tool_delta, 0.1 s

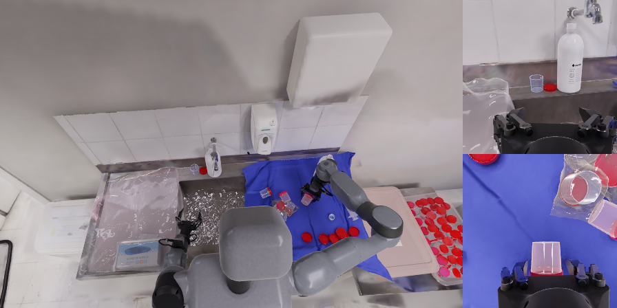R 394 1339 604, -7 100 -2, -81 -5 58, 64. L -238 1257 510, 9 29 95, 100 0 -10, 89. Camera 1710, -2 83 56, 100 2 0

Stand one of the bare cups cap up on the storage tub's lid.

R488503499500511501494
